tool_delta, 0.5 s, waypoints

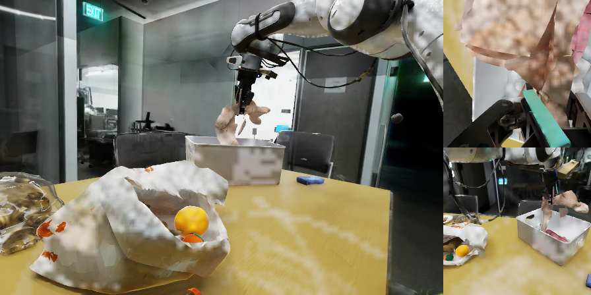R 74 -31 1001, -10 95 29, 36 30 -88, 33. Camera 267, 1 13 99, 100 -7 0

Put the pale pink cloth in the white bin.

R475536617481498496467
